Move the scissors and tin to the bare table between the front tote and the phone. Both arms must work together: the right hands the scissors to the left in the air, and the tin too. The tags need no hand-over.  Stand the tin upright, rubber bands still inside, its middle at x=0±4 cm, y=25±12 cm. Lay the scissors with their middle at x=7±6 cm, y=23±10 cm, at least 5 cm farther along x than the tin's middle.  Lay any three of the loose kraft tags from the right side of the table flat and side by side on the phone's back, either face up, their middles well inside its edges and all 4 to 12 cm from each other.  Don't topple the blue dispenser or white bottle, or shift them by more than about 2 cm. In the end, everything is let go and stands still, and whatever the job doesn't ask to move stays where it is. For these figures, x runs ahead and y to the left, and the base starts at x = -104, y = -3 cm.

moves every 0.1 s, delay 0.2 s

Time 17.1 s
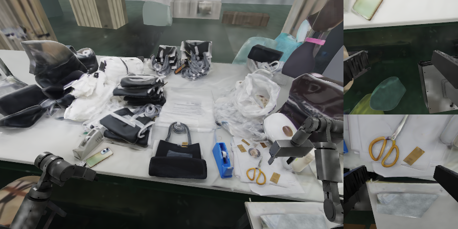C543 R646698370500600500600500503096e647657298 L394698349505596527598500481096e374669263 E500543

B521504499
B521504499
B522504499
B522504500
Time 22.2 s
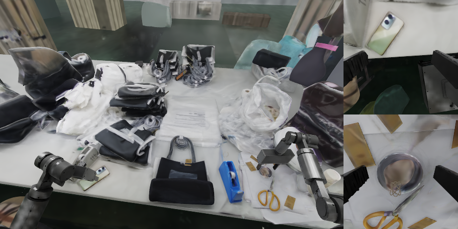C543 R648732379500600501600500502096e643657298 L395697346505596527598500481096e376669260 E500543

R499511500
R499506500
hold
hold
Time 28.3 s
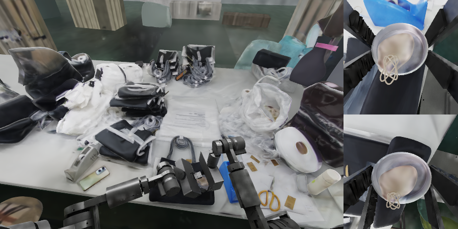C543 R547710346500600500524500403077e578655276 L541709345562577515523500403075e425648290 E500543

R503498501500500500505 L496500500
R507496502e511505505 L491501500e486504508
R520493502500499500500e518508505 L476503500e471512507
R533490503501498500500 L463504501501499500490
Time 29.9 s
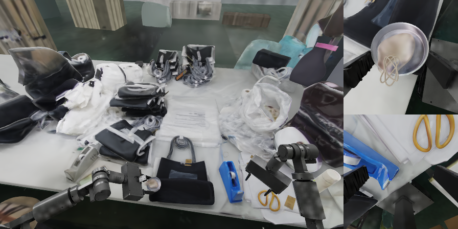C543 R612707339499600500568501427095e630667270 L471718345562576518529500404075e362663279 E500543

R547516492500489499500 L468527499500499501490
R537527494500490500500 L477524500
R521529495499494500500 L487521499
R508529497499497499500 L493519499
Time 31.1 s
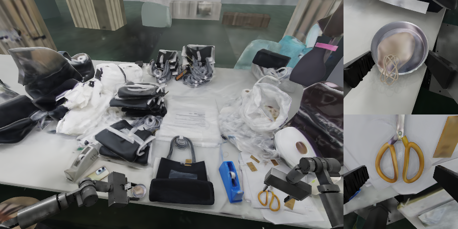C543 R638723335500600500584500445095e650665258 L452739344561576519530500405075e349662273 E500543

R497524496500500500482 L500499500500500500505
R498521497500499500492 L500497500
R499519497 L501484499
R499516498 L501472499
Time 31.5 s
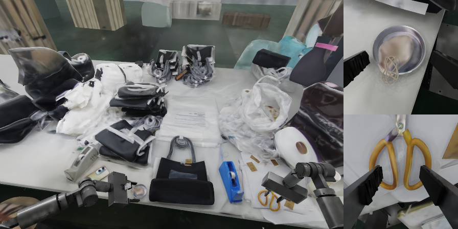C543 R637731335500600501584501445054e649665255 L452738344562576519530500405093e350662273 E500543

R499509499 L507467497
R500504500 L513463495
L514466494
L513472494
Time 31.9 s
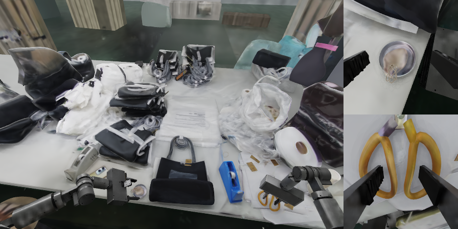C543 R636737334500600501584501446051e648665254 L454726343561577519530500405093e349662273 E500543

L510480496
L507487498
L503494499
hold
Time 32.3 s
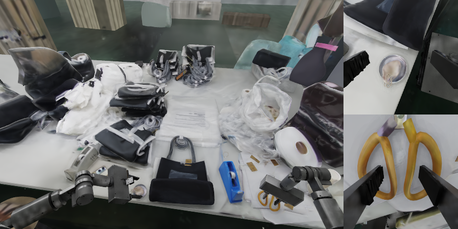C543 R637738334500600501584501446051e648665254 L459715341561577519530500405093e351662273 E500543

hold
hold
R500500500500500500474
R500500500500500500474
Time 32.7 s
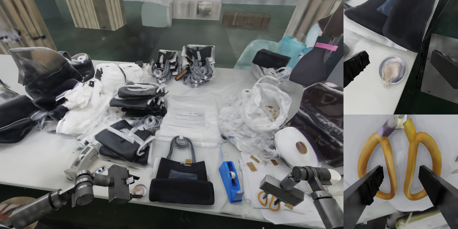C543 R637738334500600501584501446051e648665254 L460714341562576519530500405093e351662273 E500543

R500500500500500500492
R500500500500500500492
R500500500500500500492
hold
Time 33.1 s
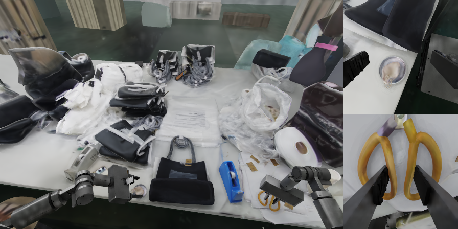C543 R637738334500600501584501446034e648665254 L460714341562576519530500405093e351662273 E500543

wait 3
R500487500 L500500500500500500460
R500475500 L500500500500500500460
R499461501500491499490 L500500500500500500483
R498450501500481499490 L500500500500500500493
R488452505501474500490
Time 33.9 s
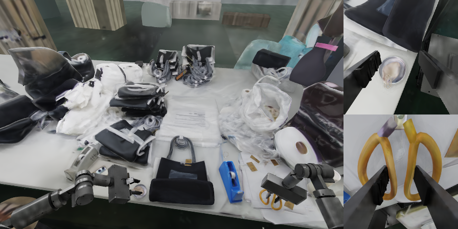C543 R636730334500600500586500449034e650665256 L460714341562576519530500405055e351662274 E500543

R478457507501470500490
R474472508500468500490 L503499500
R472485508500467500490 L505498500
R466492508501468500490 L514493500500500501500
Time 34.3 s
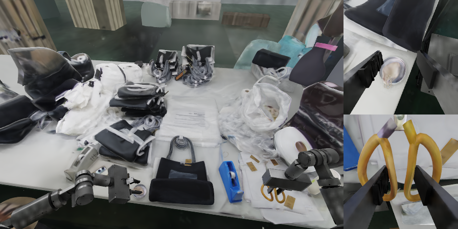C543 R629710335500600500599500489034e655663265 L460714341561576519530500405051e352662274 E500543

R462497509501468500490 L523488501499501502500
R460499508500467500490 L534483501499501502500
R458500509500468500490 L541480502500501502500
R457500509500468500490 L545480501500502502500
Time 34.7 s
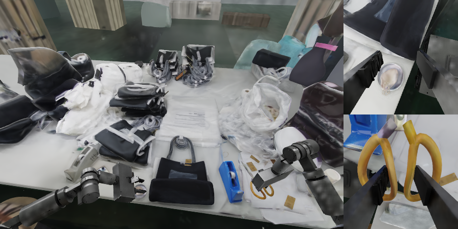C543 R613707338500600500591500541035e653662276 L467711341560578518530500404050e360663277 E500543

R457500509500467500490 L547481501499502503500
R455501510501467500490 L548483502499501503500
R452501510501468500490 L549484502500501503500
R451501509500468500490 L549487501500502503500
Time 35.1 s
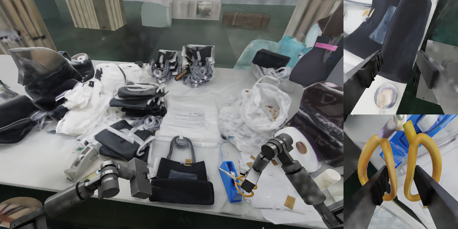C543 R596708341500600500564500577035e646662287 L484704341556581516528500404050e376663285 E500543

R451501510500467500490 L549488501499502502500
R455501509500470500490 L549490501499501502500
R458501508500473500490 L550492501500501502500
R467501507500478500490 L548495501500502502500
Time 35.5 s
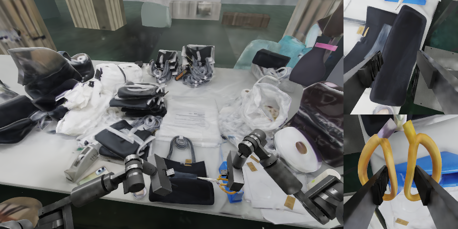C543 R573709346500600500511500599035e633659300 L508698342552584514526500403050e400657294 E500543

R475500505500483500490 L545497501499501503500
R484500503500490500490 L537503501
R491500502500495500490 L531507502500501501500
R496500501 L523513502
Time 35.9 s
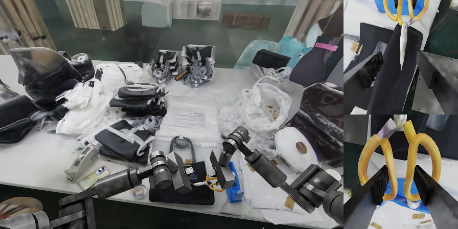C542 R559709348500600500480500598035e624656307 L528698343549586512525500403050e419647298 E500543

L519517502e514487506
L515519502e510488507
L511518504
L508513502
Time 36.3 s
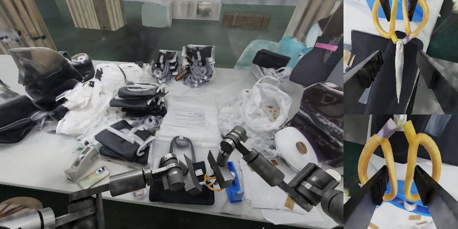C542 R558709348500600500477500597035e623656307 L538704343549586512524500403050e428641299 E500543

L505509501
L502504500
Le498498505
Le498498506
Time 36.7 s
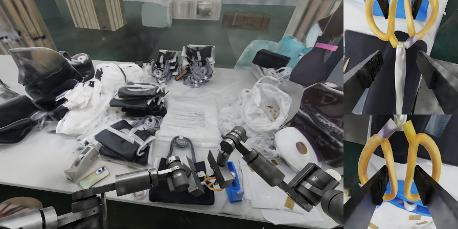C542 R558709348500600500477500597035e623656307 L541709344549587512524500403050e431639299 E500543

hold
hold
hold
hold
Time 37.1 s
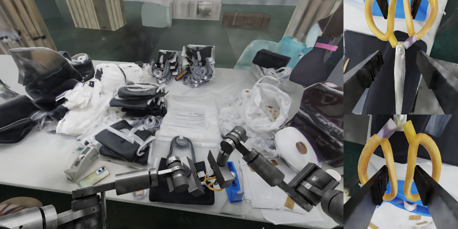C542 R558709348500600500477500597035e623656307 L541709344549587512524500403050e431638300 E500543

hold
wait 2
L500500500500500500460
L500500500500500500460
L500500500500500500476
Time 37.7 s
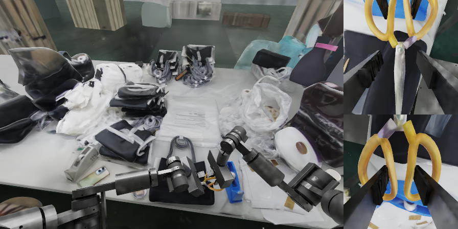C542 R558709348500600500477500597035e623656307 L541709344549587512524500403037e431638300 E500543

L500500500500500500485
L500500500500500500486
L500500500500500500486
hold
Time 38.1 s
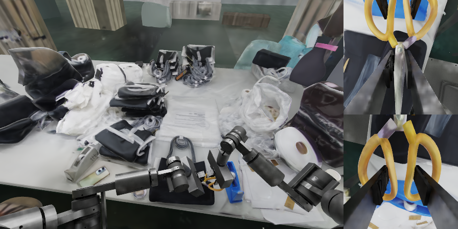C542 R558709348500600500477500597034e623656307 L541709344549587512524500403014e431638300 E500543

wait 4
R500500500500500500524
R500500500500500500524
R500500500500500500506 L500500500500500500488
L500500500500500500488
L500500500500500500488
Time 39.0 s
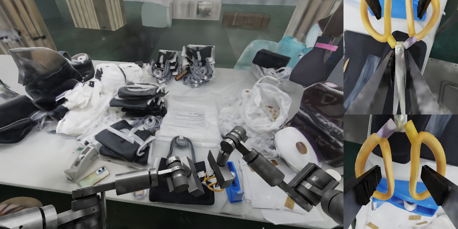C542 R558709348500600500477500597058e623655308 L541709344549587512524500403012e431638300 E500543

hold
R501489500
R501477500
R508481506501510502500 L498500501e494498510
R515488510502519504500 L496500501e491498512
R522495512502525505500 L480502504501499500490
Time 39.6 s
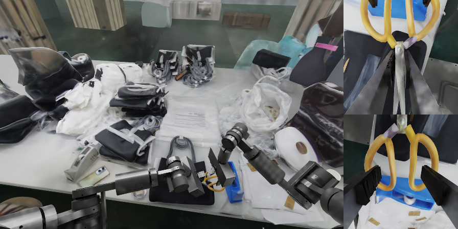C542 R558704348500600500477500597058e622655309 L541709344549587512524500403012e431638300 E500543

R526500515502529505500 L467503504
R528502515502530505500 L453505505500497500490
R527502514503530505500 L443504506500496500490
R527503514503529505500 L438505506499496500490
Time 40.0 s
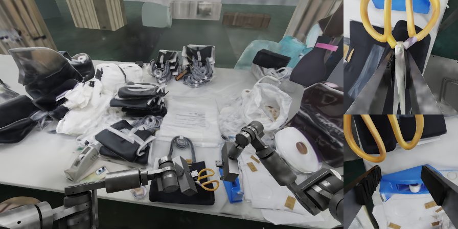C542 R568701355493600505521496598058e630657304 L530710346549586513525501403012e418643304 E500543

R527504514502529506500 L437506507499496500490
R527505514502530506500 L438506507500497501490
R527506514502530505500 L438505507500497501490
R527507513502529505500 L437505507500496500490
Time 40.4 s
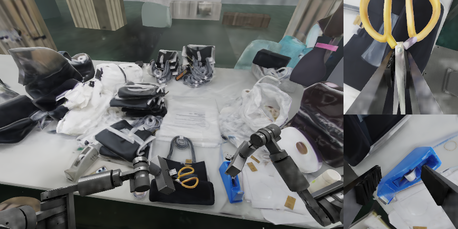C543 R580702362488598514564497577058e637660296 L503711348548586516531500405012e393653304 E500543

R527507514503529505500 L437506507500496500490e448509484
R530510516504530502500 L437506507500496500490e450506482
R533512517505530500500 L438505506500496500490
R534513517506529500500 L438506506500497501490
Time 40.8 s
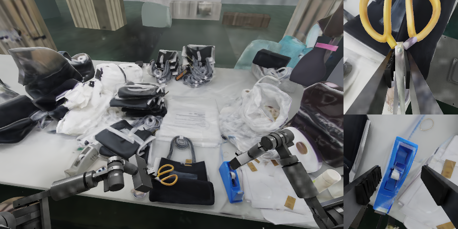C543 R593705369490597524592499539058e639662288 L476713351547586518536500407012e370656299 E500543

R534515517505529499500 L437507507500497500490
R533517517505530499500e485504491 L439514509500496500490
R531518517506529500500e482504492 L440520509500496501490
R531519516505529500500 L446524509500497501490
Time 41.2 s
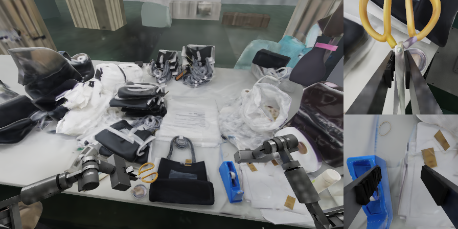C543 R606710377503594533600497499058e638664284 L452715354546586521541500409012e350655293 E500543

R532518516505530500500 L452528510500497501490e477495484
R531514518505527500500 L465527508500497500490e487499486
R532511518504524499500 L476525505499497500490
R530507517503519498500 L485522503
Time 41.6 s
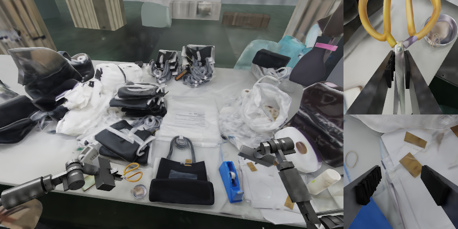C543 R621719385521591536588499453057e631665283 L428725359544586523545501411012e335652286 E500543

R526503515502514498500 L493519501
R519501511502510499500 L498517500
R513500508501506500500 L499515500
R506500504 L500507499
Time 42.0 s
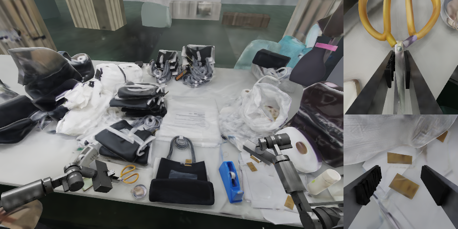C542 R635722392533589532570500428057e628663290 L421735360544587524548500412012e334652284 E500543

hold
hold
hold
R503511504501500500511 L500500500500500500528
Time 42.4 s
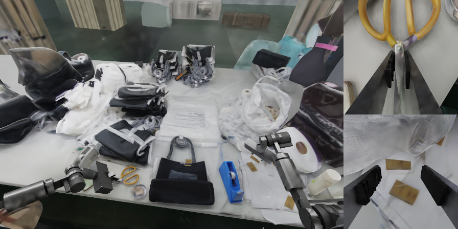C542 R638722394535588531566500425057e628662292 L421739360544587524548500412012e335653284 E500543

R505522508501500500511 L500500500500500500528
R505522507 L500499500500500500512
R505519507 L500497500
R506517506 L501484500
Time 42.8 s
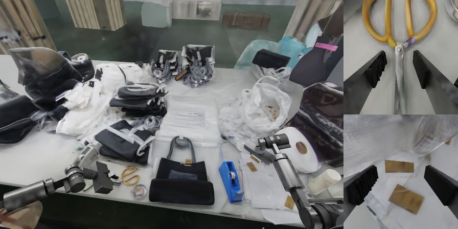C542 R639727396535588532566501425068e628662293 L421739360544587524548500412039e335653284 E500543

R506515505 L502472500
R504510504 L507466498
R502505502 L512463495
R501502501 L514467494
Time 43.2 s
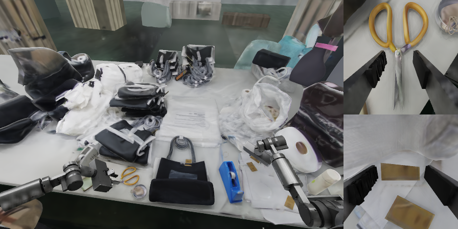C542 R641735399535588532566501425068e628660295 L422730359544587524548500412040e333652284 E500543

L513471495
L510480497
L507487498
L503493499
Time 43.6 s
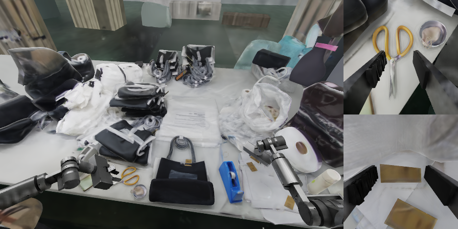C542 R642736399535588532566501425068e628660296 L428717357544587524548500412040e333651286 E500543

hold
hold
hold
R501501501
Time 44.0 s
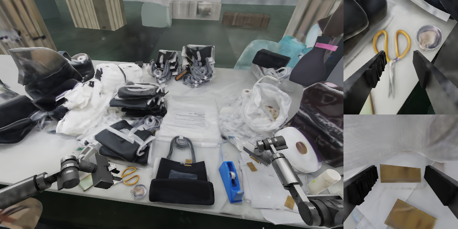C542 R642736399535588532566501425068e628660296 L429715357544587524548500412040e334651286 E500543

R502502501
R501502501
hold
hold
hold
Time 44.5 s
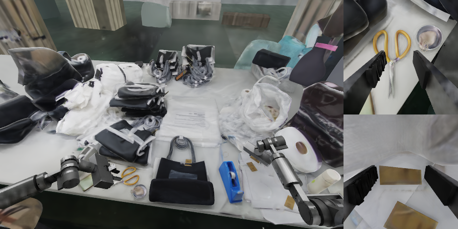C542 R642737400535588532566501425068e628660296 L429714357544587524548500412040e334651286 E500543

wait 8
R501500500
hold
hold
hold
hold
hold
R500500500500499500487
R500500500500499500487
R500500500500500500495
R500500500500500500495
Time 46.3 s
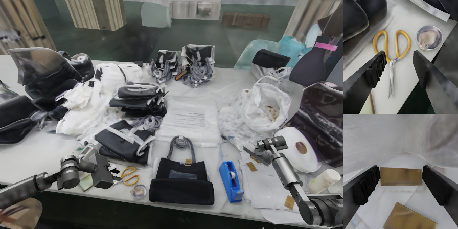C542 R643737400535588532566501425061e629660296 L429714357544587524548500412040e334651286 E500543

R500500500500500500495
R500500500500500500505
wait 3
R495489496 L500500500500500500540
R491478492 L500500500500500500540
R489472491 L500500500500500500518
